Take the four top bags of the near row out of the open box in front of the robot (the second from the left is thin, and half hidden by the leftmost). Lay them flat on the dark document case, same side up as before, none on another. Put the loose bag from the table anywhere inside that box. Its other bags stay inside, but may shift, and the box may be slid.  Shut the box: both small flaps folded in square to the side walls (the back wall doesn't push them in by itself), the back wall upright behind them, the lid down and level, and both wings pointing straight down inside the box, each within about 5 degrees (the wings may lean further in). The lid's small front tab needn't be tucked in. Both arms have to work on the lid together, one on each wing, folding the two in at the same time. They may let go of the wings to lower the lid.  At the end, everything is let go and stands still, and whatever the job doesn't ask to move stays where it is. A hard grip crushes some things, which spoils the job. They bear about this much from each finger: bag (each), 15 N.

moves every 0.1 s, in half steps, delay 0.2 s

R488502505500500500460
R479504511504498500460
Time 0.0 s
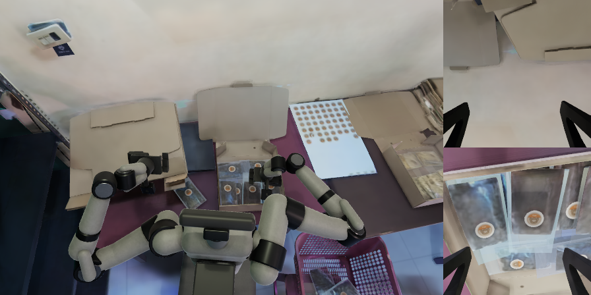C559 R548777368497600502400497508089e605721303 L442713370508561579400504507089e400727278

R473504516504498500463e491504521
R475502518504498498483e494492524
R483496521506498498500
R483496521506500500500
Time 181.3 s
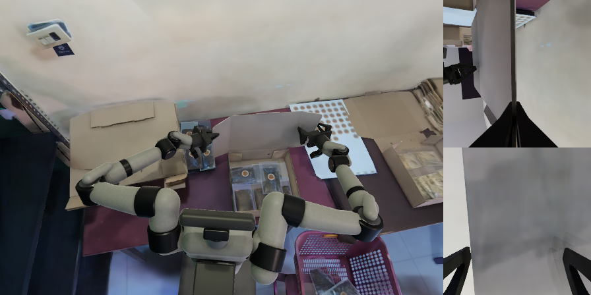C559 R598742425471527592405498470090e607698302 L499738409580534550447499585003e402698329

R501498512
R501496510
R500496506
R502496504
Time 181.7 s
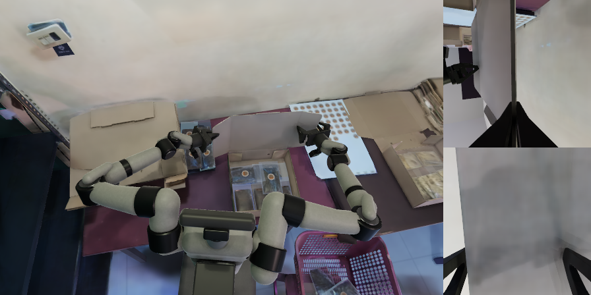C559 R598743426471527592405498470090e607700303 L499738409580534550447499585003e402698329

R502496504
R502496504
R502496504
R502496502
hold
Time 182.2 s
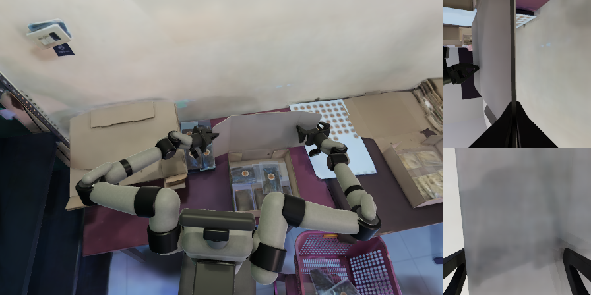C559 R598743427471527592405498470090e607700304 L499738409580534550447499585003e402698329

R502496502
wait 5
R493500490 L504502496500490500506
R487500479 L506502494500478500500
R480502475 L505500490500476500500
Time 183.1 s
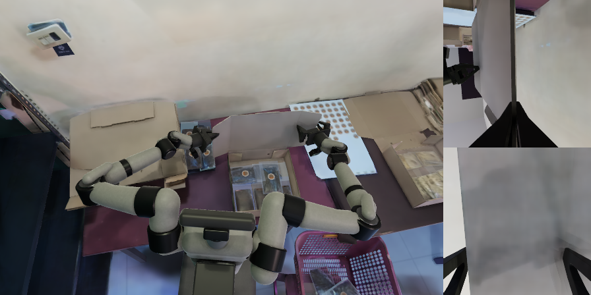C559 R598742427471527592404499471090e607700303 L499738410579534551446499584003e402697328

R484514471 L503500490500476500500
R486516467 L505500490500472500500
R488514467 L507500491500470500500
R488514469 L507500491500472500500
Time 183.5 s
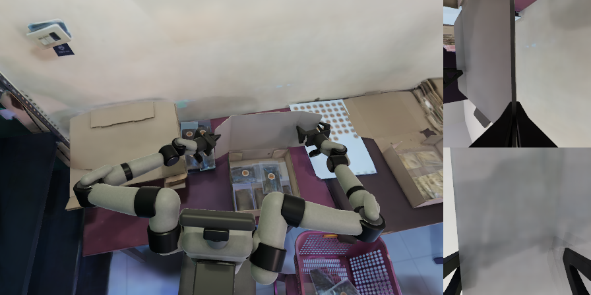C559 R597740424472525593404501471090e607695301 L501738408569534564433498574003e401696327

R490514473496498502495 L507500491500472498500e508488505
R492514472496498502495 L510498493500472498500e513488511
R490514473496498502492 L510498495500472500500
R488514475496498502492 L512498495500472500500
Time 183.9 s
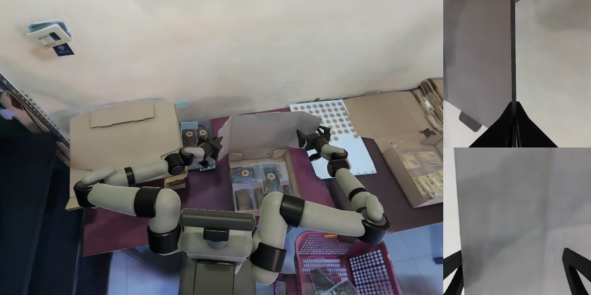C559 R596740419472526592404501471087e607690299 L503738405555533576419499559003e402696327

R486514477496498504492 L514500493500472500500
R484512477498498504492 L514500495500472500500e522506529
R483512479498502504492 L516500495500472498500e528502532
R481512481496504502492 L516500495500474500500
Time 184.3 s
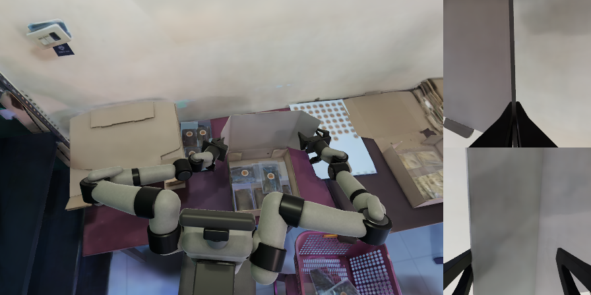C559 R595740416472526592404501470075e606687298 L505738404538533586409498541003e405698331

R481512483496508502492 L516498497502474500500
R483510485498512504492 L516500497500474500500
R487506491498508504492 L512498499500484498500e528498528
R487506491498508504492 L512500499500484498500e530492526
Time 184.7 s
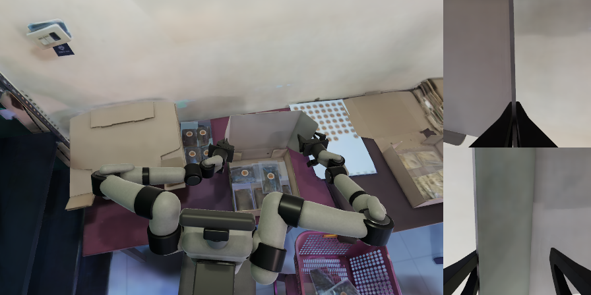C559 R593742413477527593403501476062e606684296 L508738403521533592403498523003e410701337

R487506491498510502492 L512498499500482500500
R485508491498508502492 L512498499500482500500
R485508493498506502492 L508500499500488500500
R483508491498506504492 L508500499500490500500e523492518
